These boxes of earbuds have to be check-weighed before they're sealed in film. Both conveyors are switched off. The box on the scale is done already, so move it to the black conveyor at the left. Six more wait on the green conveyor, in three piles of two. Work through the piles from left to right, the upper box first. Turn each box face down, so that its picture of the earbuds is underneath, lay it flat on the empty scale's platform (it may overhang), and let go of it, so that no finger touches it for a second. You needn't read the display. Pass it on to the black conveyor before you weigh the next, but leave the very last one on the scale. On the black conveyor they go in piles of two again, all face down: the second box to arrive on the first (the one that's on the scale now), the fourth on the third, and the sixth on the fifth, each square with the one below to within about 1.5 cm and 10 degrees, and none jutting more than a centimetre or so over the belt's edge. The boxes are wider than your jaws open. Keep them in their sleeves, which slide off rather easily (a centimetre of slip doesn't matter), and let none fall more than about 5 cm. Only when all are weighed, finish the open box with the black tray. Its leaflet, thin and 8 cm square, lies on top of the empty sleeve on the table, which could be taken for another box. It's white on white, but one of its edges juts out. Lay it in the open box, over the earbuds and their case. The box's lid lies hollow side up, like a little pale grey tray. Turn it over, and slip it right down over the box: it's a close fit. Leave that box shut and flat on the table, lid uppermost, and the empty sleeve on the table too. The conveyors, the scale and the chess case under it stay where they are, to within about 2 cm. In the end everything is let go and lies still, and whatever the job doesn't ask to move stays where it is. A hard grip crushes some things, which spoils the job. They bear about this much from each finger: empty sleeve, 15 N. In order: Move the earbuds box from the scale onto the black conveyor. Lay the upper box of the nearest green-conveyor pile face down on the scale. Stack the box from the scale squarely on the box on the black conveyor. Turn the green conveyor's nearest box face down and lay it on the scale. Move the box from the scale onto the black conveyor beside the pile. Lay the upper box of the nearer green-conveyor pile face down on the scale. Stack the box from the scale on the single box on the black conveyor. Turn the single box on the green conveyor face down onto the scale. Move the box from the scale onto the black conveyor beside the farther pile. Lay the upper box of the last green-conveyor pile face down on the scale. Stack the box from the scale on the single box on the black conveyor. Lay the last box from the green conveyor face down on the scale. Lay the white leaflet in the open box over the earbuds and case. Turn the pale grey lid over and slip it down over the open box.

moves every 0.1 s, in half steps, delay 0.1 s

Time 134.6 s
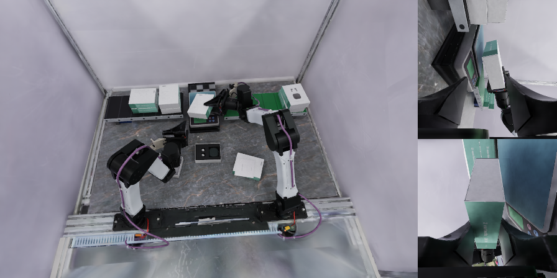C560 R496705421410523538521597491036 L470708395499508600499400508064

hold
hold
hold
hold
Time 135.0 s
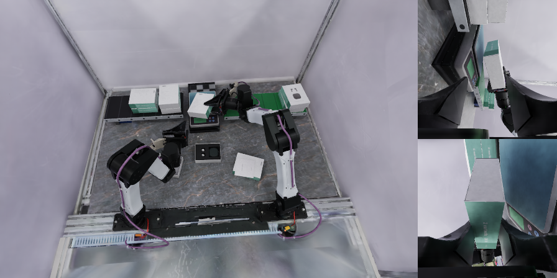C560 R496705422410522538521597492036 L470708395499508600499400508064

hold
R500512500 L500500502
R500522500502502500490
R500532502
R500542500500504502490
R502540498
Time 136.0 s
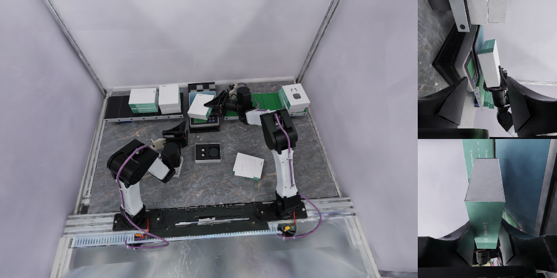C560 R496707423410519539520598497048 L470708395499508600499400508064

R502518494492502499500
R502520494490502499500
R502520494490502499500
R500518496492502499500
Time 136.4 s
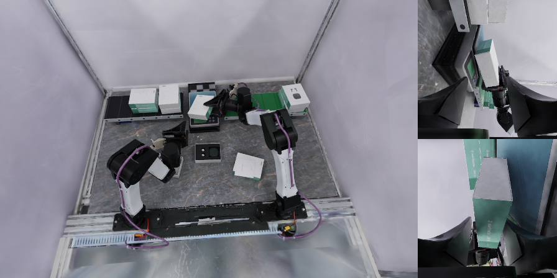C560 R496708422410519539519598496050 L470708395499508600499400508064

R500512498494502500500
R500506500
hold
hold
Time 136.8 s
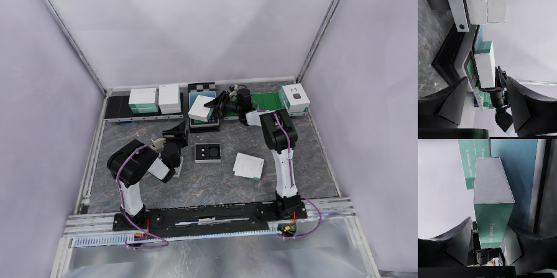C560 R496710422410520539519598493050 L470708395499508600499400508064

R521500491498502494500
R543500483495502488500
R564498472493500482500
R580492465493500478500
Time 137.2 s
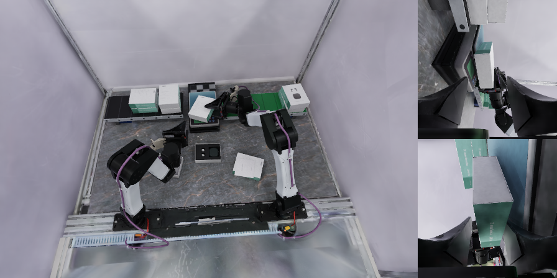C560 R499711421411524539522597490049 L470708395499508600499400508064

R590478474502500470500
R591464482510498467500
R573458487516494467500
R575456491518494465500
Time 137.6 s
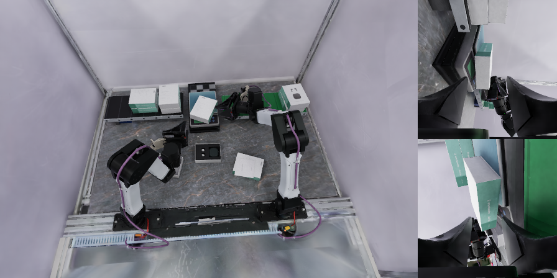C560 R513710419417535542534593489049 L470708395499508600499400508064

R576456495520494461500
R570456496520496463500
R578450499522498461500
R582446499525498459500
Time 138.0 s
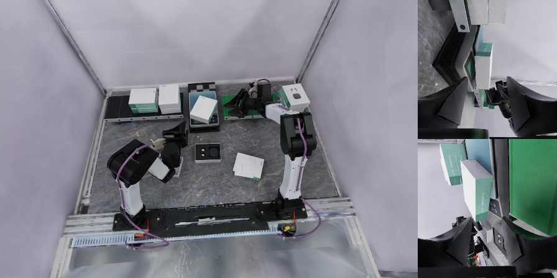C560 R524707420423545545548588495049 L470708395499508600499400508064

R572450501522496463500
R580448503522496461500
R584448501523496459500
R574452497520496463500
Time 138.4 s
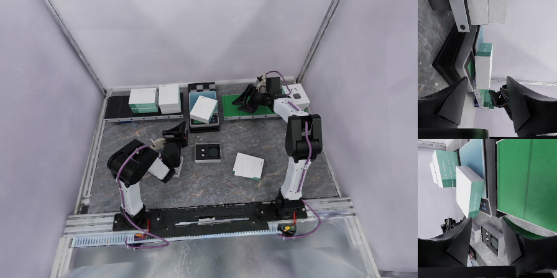C560 R535704422431553550561579501049 L470708395499508600499400508064

R576448497520498463505 L532498506502502500500
R576446497522496463505 L562498510502506500500
R574444499522496463500 L579500511502508500500
R578442499522496461500 L594504506502510500500
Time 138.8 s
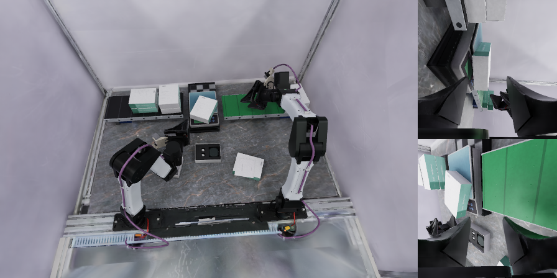C560 R545701424439558554571570505053 L474707397500506600498400506064

R578440499522498461500 L592510504500508502500
R578438499522498461500 L592514506498506504500
R556446496518496469500 L564514500496504506500
R558446496518496469500 L564514500496504506500
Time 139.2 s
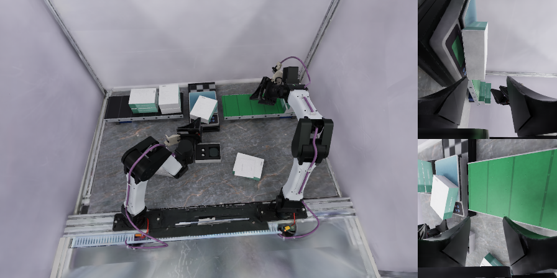C560 R558697426450562560582556510053 L491706399506503600496400503064

R560446498518496469500 L568516502496504508500
R570442500520498465500 L588518506498506508500
R556444498518498471500 L572520499496506508500
R564446504518498469500 L542522499496504508500
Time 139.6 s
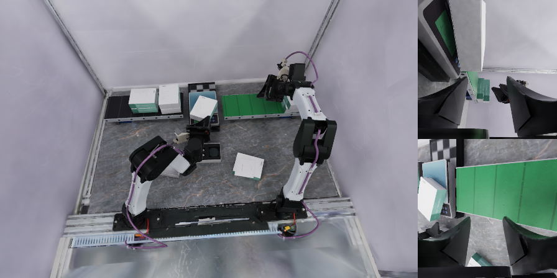C560 R566695428459565564588545512053 L502706401509501600495400502064

R571450511518498467500 L514524505493500510500
R573450515520498467500 L505520510496500508500
R581466525518498467505 L507520512496500508500
R580486529514498469505 L507520510496500508500
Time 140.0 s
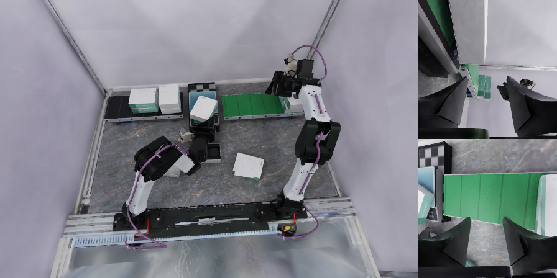C560 R576690431468564570594533514054 L504707401509502600496400502064

R584496539514496469500 L505520512496500508500
R562502530510496475500 L503518510496500508500
R564508532510496475500 L503518510496500508500
R566504538512496473500 L505518510496502508500
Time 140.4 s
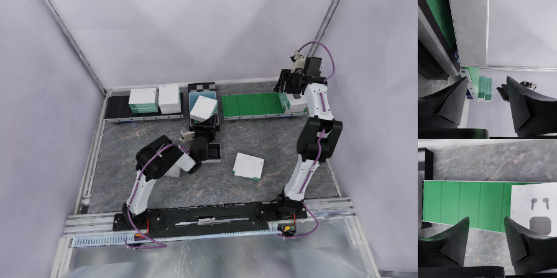C560 R586692435474564572596523514058 L504708403508502600496400502064

R571496549516496473500 L507518512496502508500
R563494542515498477500 L507518510496502508500
R558494534513498479500 L506518504496502508500
R546490529513496479500 L506516500496504508500
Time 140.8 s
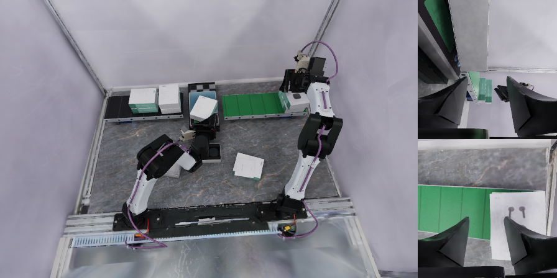C560 R596695440481563575598514514058 L504708405507502600496400502064

R542486531513496481500 L506516498496504508500
R540486529511496481500 L506516498496504508500
R537486524511496485500 L506516498496504508500
R531486520509498485500 L506514498496502506500
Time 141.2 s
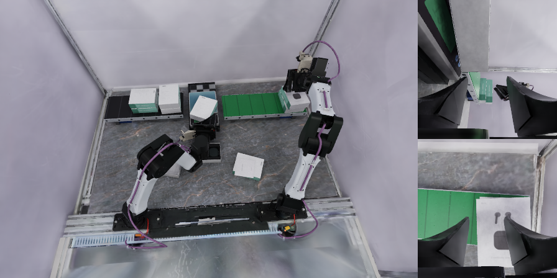C560 R600696443484562577599508515058 L505709405508502600497400503064

R527486518509498487500 L504510498496502504500
R525484518509498487500 L502506498
R525486520509496489500
R527484518509498489500
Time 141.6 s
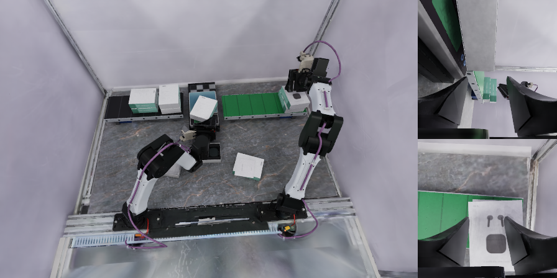C560 R603697445486561578599504515058 L505711405509505599500400505064

R521482515507498490500 L500494500
R515482511507498490500 L500494500
R509480511504496492500 L500494500
R507480508504496492500 L500494500
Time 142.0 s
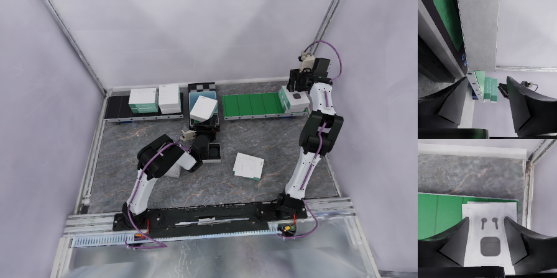C560 R605697446487561579599502514058 L505711405509505599500400505064

R506482506504496494500 L500494500
R506484502502496494500 L500494500
R504488502 L500494500
R504490500 L500494500
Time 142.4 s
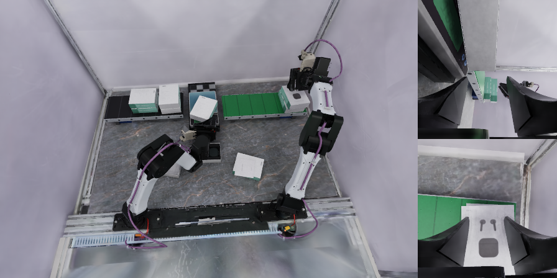C560 R605696447488559580599500515058 L505711405509505599500400505064

L500494500
R500510494 L500494500
R498510494 L500496500
R498508496 L500494500
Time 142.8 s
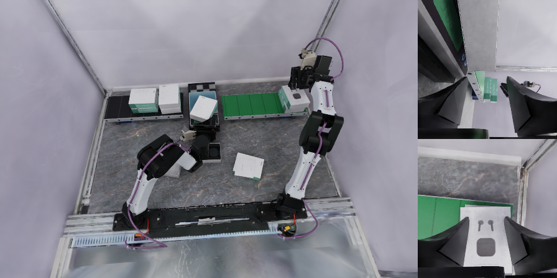C560 R606694447488559580599498516058 L505711405509505599500400505064

R498504498 L500496500
L500496500
L500496500
L500496500
L500496500
L498496500
L498496500
L500496500
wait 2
L498496500
L498496500
hold
R492506530 L492496505502498500500
R486512557 L485498511502496500500
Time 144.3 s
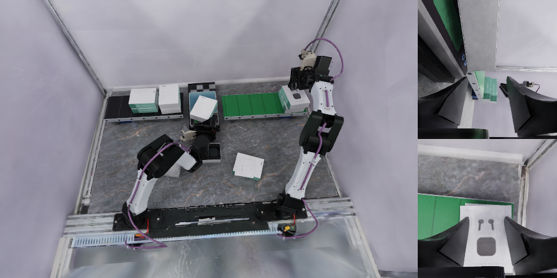C560 R606695447488560579599499516058 L505711405509505599500400505064

R483522583498502500500 L481498515
R482530589 L475498518502494500500
R474524559494502502500 L479498515
R474534524494502504500 L481500515500494500500
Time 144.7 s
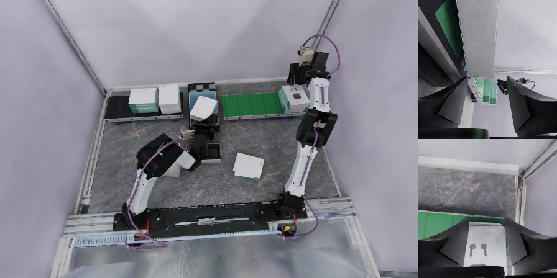C560 R607699461488558580599497516058 L502711407506505600499400505064

R482544495492504503500 L481500515
R498530474496510502500 L477500517500494502500
R506504462502516500500 L473500518500492502500
R512502443498520500500 L473500518500492502500
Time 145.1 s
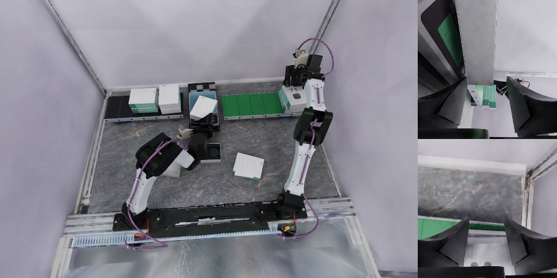C560 R606705461488558581599499515058 L499711409504505600499400505064

R514504431492522501500 L473502518500494502500
R510498431490518501500 L473500518500494502500
R512490431490516501500 L471502518500494502500
R512482431488512503500 L479502513
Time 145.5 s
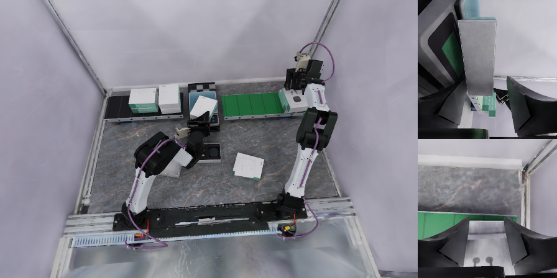C560 R606704455492557582599498511058 L496710411501505600499400505064

R512474435490510503500 L490500507
R509476446492508501500 L496500504
R507470456492508501500
R504466466494506502500
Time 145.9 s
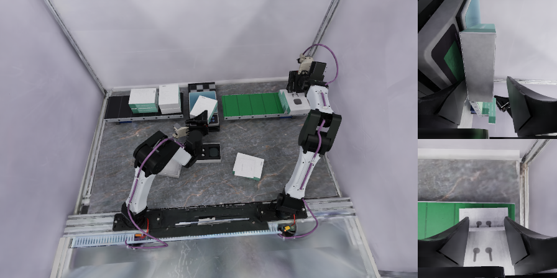C560 R607702448494559581600499508058 L494711412500505600499400505064

R504462472494506500500
R504458474496506500500
R504452474496506500500
R504448476
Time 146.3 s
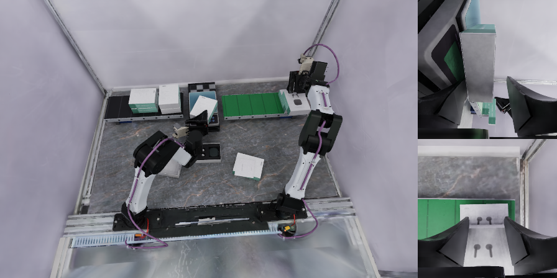C560 R607701447494560580600500508058 L494710412499505600499400505064

R503442478
R505440480
R505440482
R505442486504504498500
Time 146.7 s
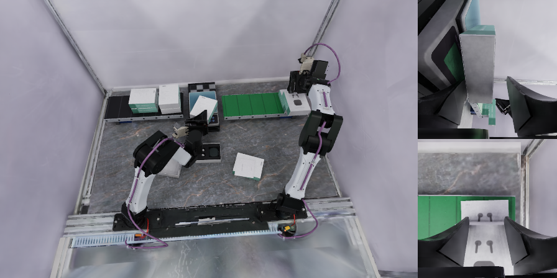C560 R607700445494563578600501508058 L494710412499504600499400504064

R505444488506504498500
R505446490506504498500
R504446492506504496500
R504446492506504496500
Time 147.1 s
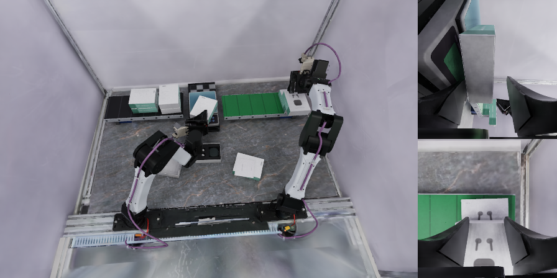C560 R607700444494563577600501507058 L494710412499504600499400504064

R504450494506504496500
R504458498508504497500
R504480502
hold
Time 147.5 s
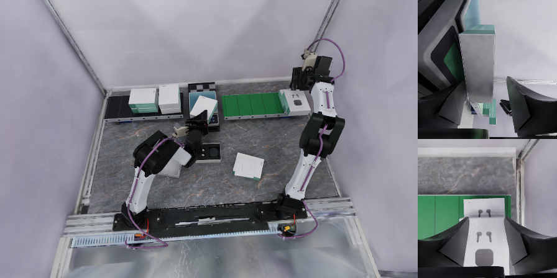C560 R607691443496560580600499506058 L494710412500504600499400504064

R502516504
R500518504
R500516504
R500516504
R500516504
R500516504
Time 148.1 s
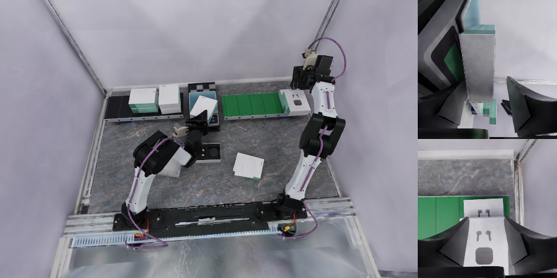C560 R608691443497560580600499505058 L494711412500505600499400505064

R500518502
R498518500
R498520500
R498518500
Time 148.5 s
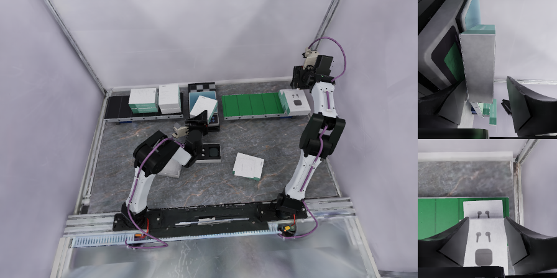C560 R608691444497559580600499505058 L494711412500505600499400505064

R498514500
R498506500
hold
hold
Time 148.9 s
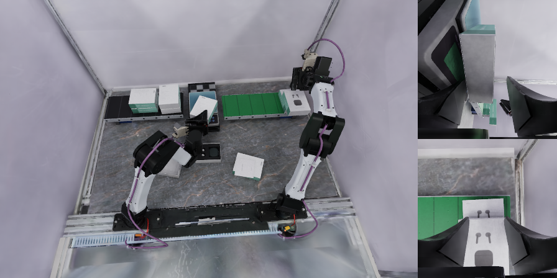C560 R608693444496561579600499505058 L494711412500505600499400505064

hold
R500482494505494486500 L500506500500500498460
R501468488512488473500 L502510500500500500460
R502456474517484459506 L502510500500500500460
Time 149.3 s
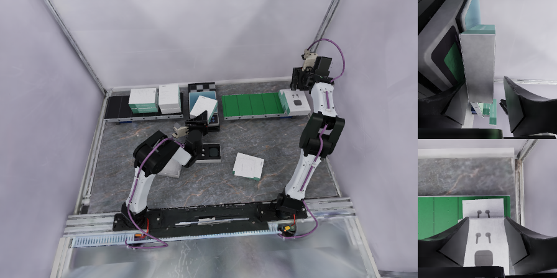C560 R608695443497561579600498506058 L494711412500505600500400505036

R502432464523480449506 L502508500500498498465
R505408460534478442506 L502508500500498498465
R501402460538476440500 L502508500500500498465
R499414456536474438500 L500508502
